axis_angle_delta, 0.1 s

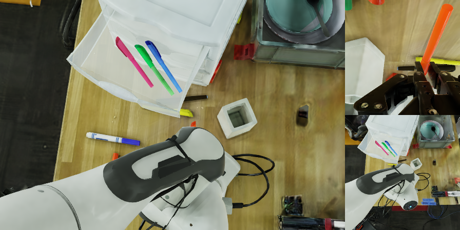R 663 -120 64, 45 46 -76, -72 69 0, 11. Camera 513 -197 955, 17 17 -97, 71 -70 0

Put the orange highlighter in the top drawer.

position: -3.6 0.1 6.0; rotation: 0.10 -0.22 0.97 4.6; gripper: 0.0
